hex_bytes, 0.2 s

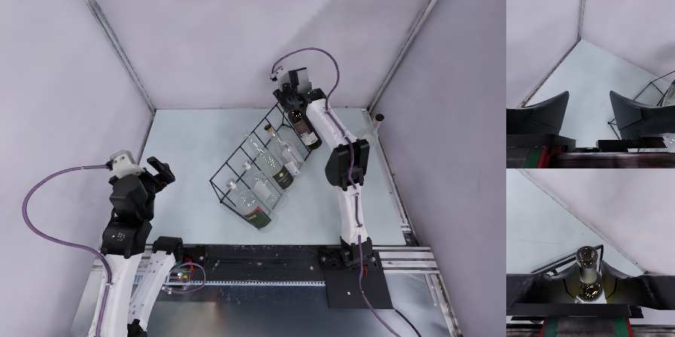R 133 666 721, -23 59 78, 80 -34 50, 41. L -329 592 342, -29 25 92, 90 -25 35, 86. Camera 856, -2 86 51, 100 2 0

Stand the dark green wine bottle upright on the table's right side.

7FB7FF7FD7FC801803FFF800800800800800800000
